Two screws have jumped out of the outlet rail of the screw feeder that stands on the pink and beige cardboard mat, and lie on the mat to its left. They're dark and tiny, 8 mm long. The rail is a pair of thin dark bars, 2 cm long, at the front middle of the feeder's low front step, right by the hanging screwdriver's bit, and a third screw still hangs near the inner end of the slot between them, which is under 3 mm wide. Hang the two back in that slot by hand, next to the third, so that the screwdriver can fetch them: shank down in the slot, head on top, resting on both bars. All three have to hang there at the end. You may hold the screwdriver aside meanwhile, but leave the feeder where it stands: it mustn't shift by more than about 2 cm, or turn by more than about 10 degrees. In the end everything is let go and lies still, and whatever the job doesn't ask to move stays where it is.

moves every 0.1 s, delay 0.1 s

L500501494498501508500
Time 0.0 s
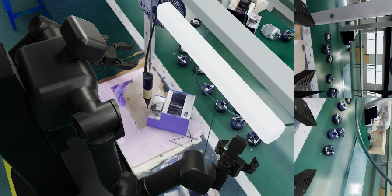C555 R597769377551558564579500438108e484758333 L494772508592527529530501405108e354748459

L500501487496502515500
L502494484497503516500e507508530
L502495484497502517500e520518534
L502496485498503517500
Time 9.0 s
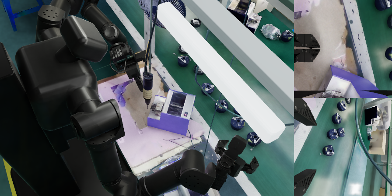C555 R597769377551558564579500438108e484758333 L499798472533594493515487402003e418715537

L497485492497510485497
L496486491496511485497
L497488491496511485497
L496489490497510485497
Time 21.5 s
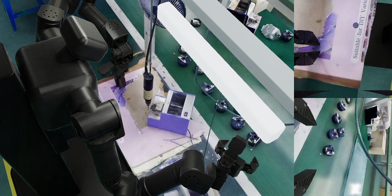C555 R597769377551558564579500438108e484758333 L468805482498600498440500580016e415714538

L500504500
L501503501
L501502501
hold
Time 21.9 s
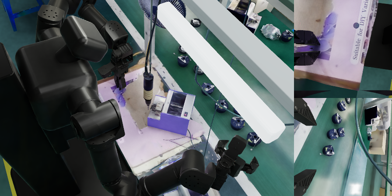C555 R597769377551558564579500438108e484758333 L468806482498600498439501579016e415715538

L500500500
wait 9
L499500500500500500492
L499500500500500500492
L499500500500500500484
L499500500500500500488
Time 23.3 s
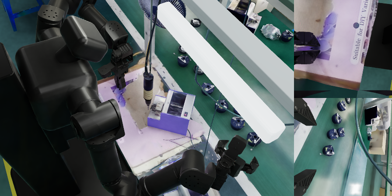C555 R597769377551558564579500438108e484758333 L468806482498600498439500580008e415715538

L499500500500500500495
hold
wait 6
L501492499496496500497
L502484498493493500497
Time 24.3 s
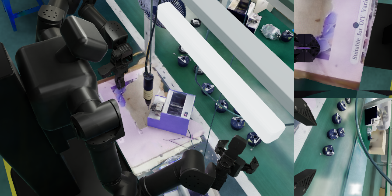C555 R597769377551558564579500438108e484758333 L468806482498600498439501580003e415715538

L506479498489489500497
L507479496487487500497
L510480498487486500497
L510480495487487500497
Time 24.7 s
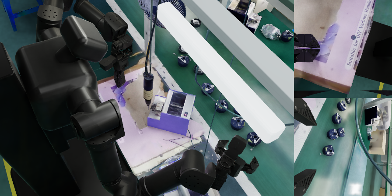C555 R597769377551558564579500438108e484758333 L469799479498598480427512567003e408711539

L511482495487487500497
L511483494487487500497
L512485493487486500497
L511485491487486500497
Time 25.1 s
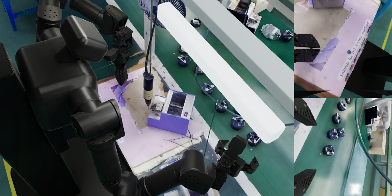C555 R597769377551558564579500438108e484758333 L472791476503592461416523549003e402709539

L512487491487486500497
L513488491486486500497
L512489491486486501497
L512490490487487501497
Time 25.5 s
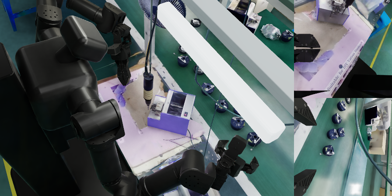C555 R597769377551558564579500438108e484758333 L477786471512582444408531525003e398708539

L512491489487487501497
L513491490487486501497
L512493490486486501497
L512494489486486501497
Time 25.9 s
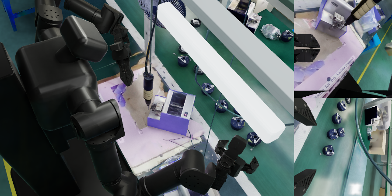C555 R597769377551558564579500438108e484758333 L482782466524570433405533501003e395708538

L511495489486487501497
L511495488486487501497
L511496488486487501497
L511496488487487501497
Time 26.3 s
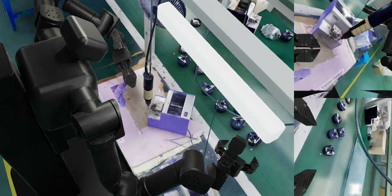C555 R597769377551558564579500438108e484758333 L488779462537556426408530476003e394710538

L511497488487487502497
L511497487486487501497
L511497486485487501497e499515496
L510499487485487502497e500516496
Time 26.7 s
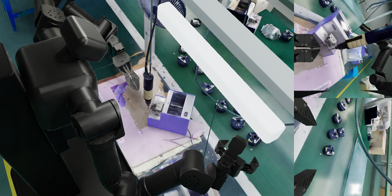C555 R597769377551558564579500438108e484758333 L493777457551542425414522453003e393713537

L512498487486487501497
L512499487486487501497
L511500487486487501497
L510501487486487501497
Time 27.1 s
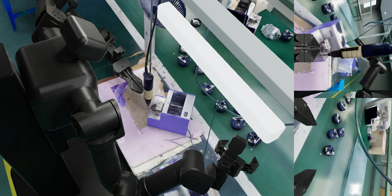C555 R597769377551558564579500438108e484758333 L498776452566527430425510434003e395719535

L514503483490492501497
L515504480494496501497
L515501485497498500497
L512502489
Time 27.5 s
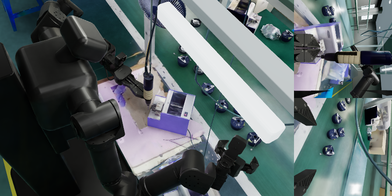C555 R597769377551558564579500438108e484758333 L503777446572520434432501426003e398726533

L512503491
L511503492
L509502494
L508501496e502507496
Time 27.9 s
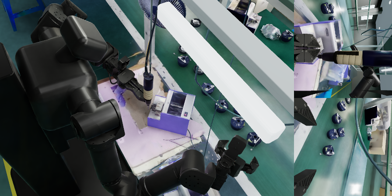C555 R597769377551558564579500438108e484758333 L507778442573519434433500426003e403730532

L507501497e501507496
L506502496
L506503496
L506503496
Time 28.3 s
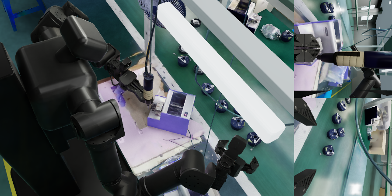C555 R597769377551558564579500438108e484758333 L509779440573519434433500426003e404732531

L504502499
L502501500
L502500501
L502499500
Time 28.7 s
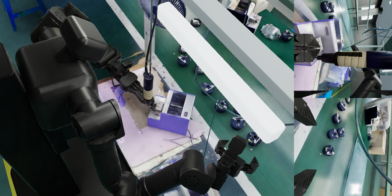C555 R597769377551558564579500438108e484758333 L510780439573519434433500426003e405733530

L502499500
L502499500
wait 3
L501501500
L501503500
L500503500
L499502499
L499502499
